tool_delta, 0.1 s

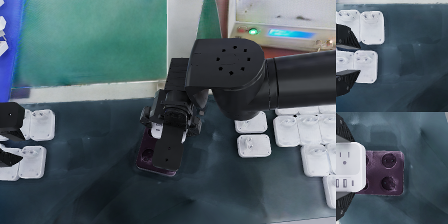R 5 658 183, -3 100 2, -98 -3 21, 82. L -369 660 134, 4 100 -1, 5 -1 -100, 40. Camera 757, 0 95 32, 100 0 0

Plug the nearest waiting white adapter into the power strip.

R500500503502501501459 L502503505501497502499
